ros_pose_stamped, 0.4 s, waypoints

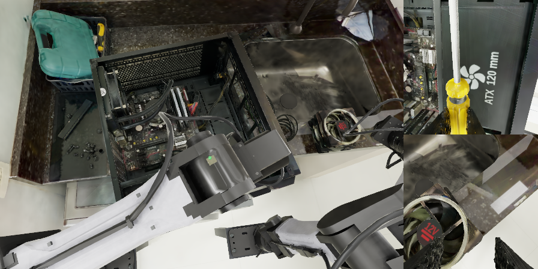R 235 -577 169, 53 -40 -75, -65 -76 -5, 43. L 158 -64 241, 26 -4 -96, -95 -20 -25, 15. Camera 60 -2 739, 34 -12 -93, -13 -99 8
right_pose: {position: {x: 0.2346, y: -0.5767, z: 0.1692}, orientation: {x: 0.874, y: -0.332, z: 0.339, w: 0.100}}
right_gripper: {position: 0.0432}
left_pose: {position: {x: 0.1580, y: -0.0637, z: 0.2407}, orientation: {x: -0.766, y: 0.629, z: -0.116, w: 0.066}}
left_gripper: {position: 0.0154}

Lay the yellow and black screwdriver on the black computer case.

right_pose: {position: {x: 0.2346, y: -0.5768, z: 0.1693}, orientation: {x: 0.874, y: -0.332, z: 0.339, w: 0.100}}
right_gripper: {position: 0.0433}
left_pose: {position: {x: 0.1595, y: -0.0713, z: 0.2223}, orientation: {x: -0.771, y: 0.626, z: -0.072, w: 0.094}}
left_gripper: {position: 0.0000}
